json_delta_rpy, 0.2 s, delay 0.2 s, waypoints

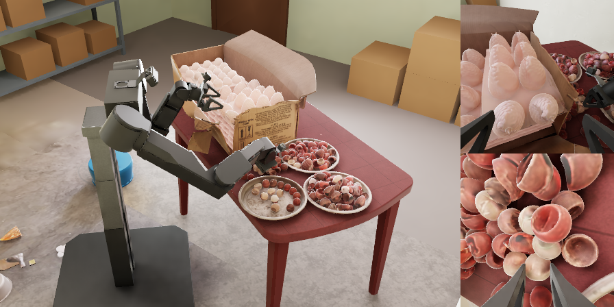R 518 45 31, 2 41 -91, 46 -82 -35, 27. L 360 240 264, 93 1 -37, 0 -100 -1, 99. Camera 172 -1542 1217, 11 82 -56, 99 -13 0

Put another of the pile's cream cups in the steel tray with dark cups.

{"right": {"position": {"x": 3.2, "y": -1.5, "z": 6.0}, "rotation": {"roll": 0.0, "pitch": 0.5, "yaw": -0.7}, "grip": 0.22}}
